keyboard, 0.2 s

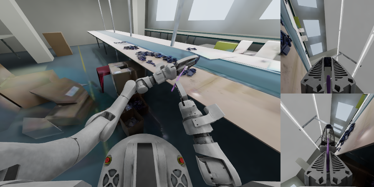R 198 248 352, -10 -27 96, 45 84 29, 10. L 302 163 463, 89 -45 10, -40 -86 -31, 30. Base. Camera 315, 0 66 75, 100 1 0

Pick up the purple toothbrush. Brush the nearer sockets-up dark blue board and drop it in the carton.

R> d1 f3 s4 k1 l3 x10 L> x6
